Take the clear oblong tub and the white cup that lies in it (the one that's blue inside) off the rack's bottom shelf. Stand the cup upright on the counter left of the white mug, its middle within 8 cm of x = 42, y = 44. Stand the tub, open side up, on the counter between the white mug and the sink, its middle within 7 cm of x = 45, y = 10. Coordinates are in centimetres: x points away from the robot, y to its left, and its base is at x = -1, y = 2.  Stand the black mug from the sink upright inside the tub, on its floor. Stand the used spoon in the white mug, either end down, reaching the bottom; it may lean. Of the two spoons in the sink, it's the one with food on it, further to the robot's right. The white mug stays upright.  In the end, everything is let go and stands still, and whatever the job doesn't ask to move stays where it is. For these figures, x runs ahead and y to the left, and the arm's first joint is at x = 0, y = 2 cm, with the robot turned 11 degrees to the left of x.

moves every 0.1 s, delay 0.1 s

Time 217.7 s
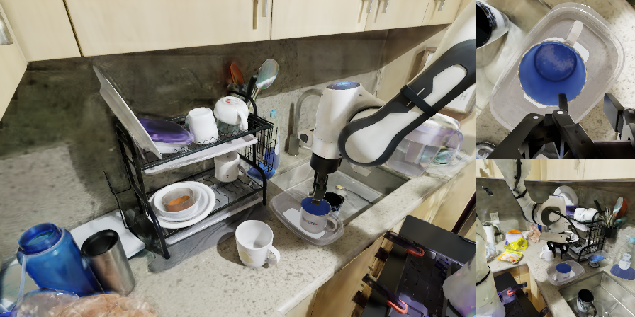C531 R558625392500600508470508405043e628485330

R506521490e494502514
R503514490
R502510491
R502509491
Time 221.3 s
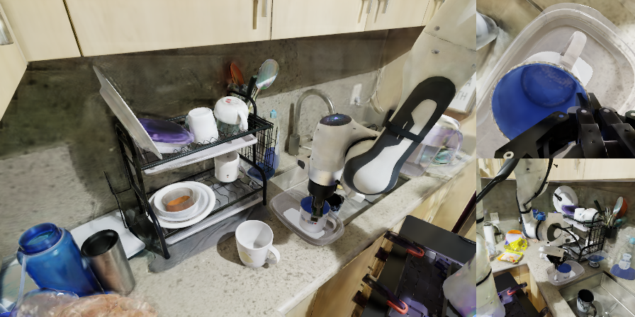C531 R559643390502600507471508405006e618489347

R501504498
R501504498
R501504498
R501504498
R501491498
R501478498
R501464498
R502451497
R502440498
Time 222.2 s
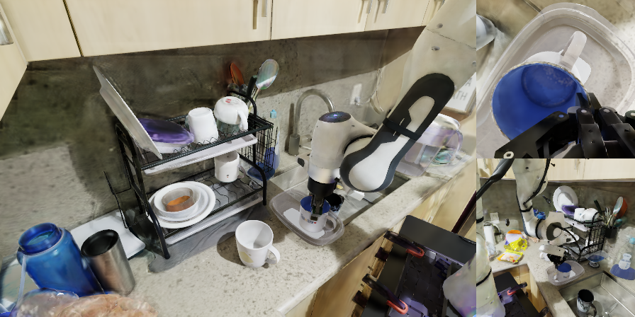C531 R559641390502600505469506405006e619489345

R503434497502497499494
R500433493502497500494
R496435489
R487441481
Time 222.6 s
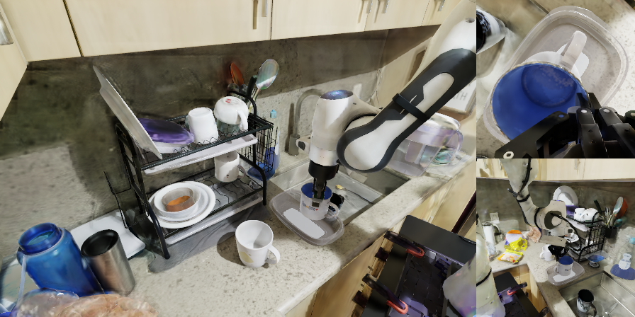C531 R558625392502600506469507405006e627485334

R480447475
R472457469
R467466465
R464476463
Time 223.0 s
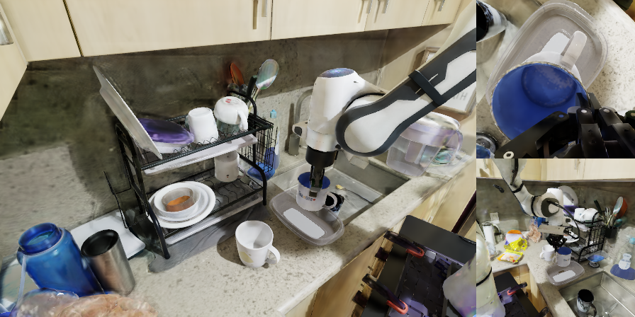C531 R552615387502600507471508405006e632484327

R462483463
R461488463
R460491464
R459493465
